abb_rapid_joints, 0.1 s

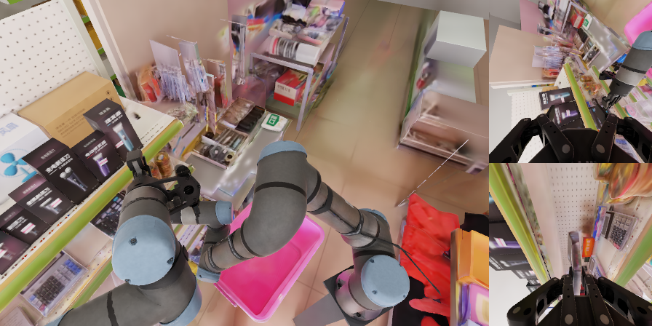R joints -33 -138 -105 60 97 93, 500 284 451, 44 90 -5, -7 -2 -100, 19. L joints -86 -52 -128 -32 86 92, 421 175 703, 84 -2 -53, -53 1 -84, 86. Camera 16 107 1186, 56 -26 -79, -42 -91 0
T_ROB_R: MoveAbsJ [-32.9,-137.6,-105.4,60.3,97.0,92.7], vmax, fine, tool0;
T_ROB_R: g_MoveTo 19.5;
T_ROB_L: MoveAbsJ [-86.5,-52.3,-127.6,-32.4,86.1,92.2], vmax, fine, tool0;
T_ROB_L: g_MoveTo 86.1;

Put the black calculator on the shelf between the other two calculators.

T_ROB_R: MoveAbsJ [-26.6,-139.4,-101.7,58.7,91.4,93.0], vmax, fine, tool0;
T_ROB_R: g_MoveTo 0.3;
T_ROB_L: g_MoveTo 85.9;
